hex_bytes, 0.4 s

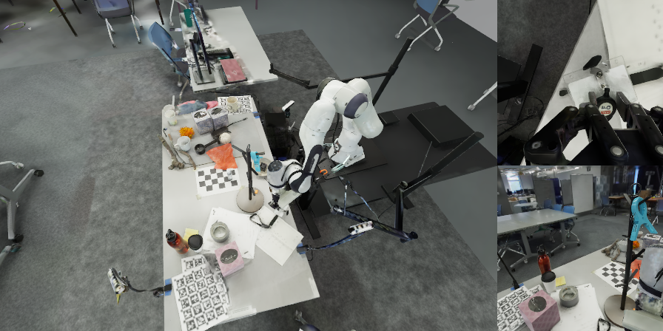R 181 1227 533, 17 97 -17, -79 3 -61, 31. Camera 1298, 0 83 55, 100 0 0

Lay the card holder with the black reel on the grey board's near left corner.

6096E677C7AC7DA95CFFE
